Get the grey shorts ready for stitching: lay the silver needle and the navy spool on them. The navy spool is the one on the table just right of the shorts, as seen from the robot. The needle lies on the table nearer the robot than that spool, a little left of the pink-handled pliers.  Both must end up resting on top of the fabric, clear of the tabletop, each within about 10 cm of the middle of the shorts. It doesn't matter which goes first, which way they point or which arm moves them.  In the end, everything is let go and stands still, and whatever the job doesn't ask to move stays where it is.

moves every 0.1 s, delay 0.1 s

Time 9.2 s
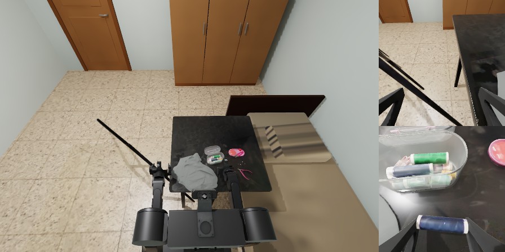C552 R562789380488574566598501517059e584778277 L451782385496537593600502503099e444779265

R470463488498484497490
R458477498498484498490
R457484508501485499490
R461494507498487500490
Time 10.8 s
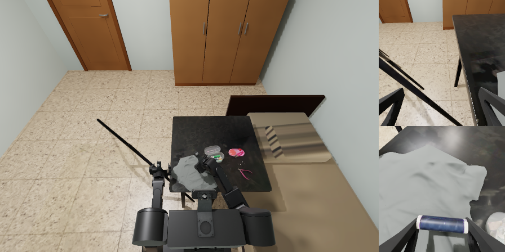C552 R513783382463585537570500571059e581772310 L451782385496537593600502503099e444779265

R482509499e499496509
R490510502
R494512502
R494508500
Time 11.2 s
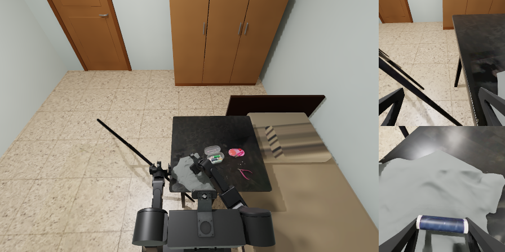C552 R508787382462585536570501572059e579771312 L451782385496537593600502503099e444779265

R496506500
R496506500e504497504
R497508499e505497505
R498508499
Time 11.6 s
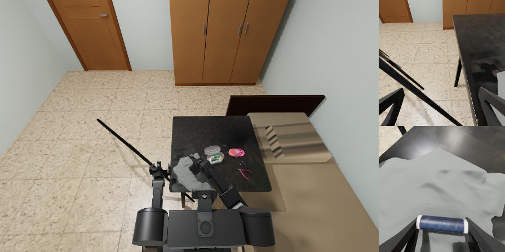C552 R506790382462585536570501572059e579771312 L451782385496537593600502503099e444779265

R499506501
R497506500
R498504499
R498502499
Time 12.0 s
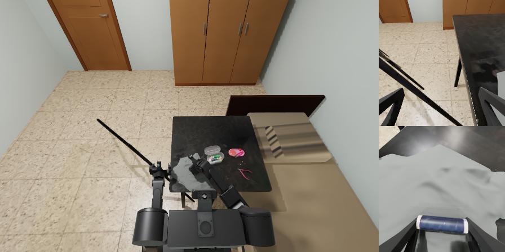C552 R507792383462585536570501572059e580771312 L451782385496537593600502503099e444779265

R498501499500499500517e504497504
R498501499500499500517e504497504
R500500500500499499513
R499498502
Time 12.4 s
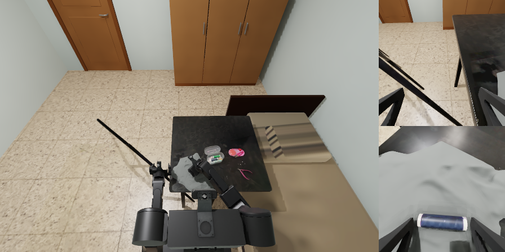C552 R506792382462585535569501572075e581770313 L451782385496537593600502503099e444779265

R498498501
hold
hold
hold
hold
